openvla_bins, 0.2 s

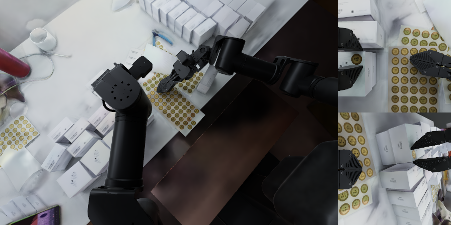R -41 -102 778, -72 56 42, -50 -83 24, 0. L -130 -33 678, -1 21 98, 73 67 -14, 28. Camera 763, 0 -21 -98

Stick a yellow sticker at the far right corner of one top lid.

128 128 128 128 128 128 0 128 126 121 127 129 128 83
